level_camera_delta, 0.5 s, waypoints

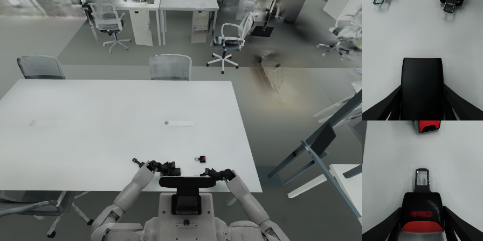R 185 1287 466, -74 65 15, 20 1 98, 53. L -32 1292 514, 76 65 6, 9 -1 -100, 51. Camera 1311, 1 79 62, 100 -1 0

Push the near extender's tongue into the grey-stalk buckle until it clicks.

R444493538502488501482 L507496503501511499484
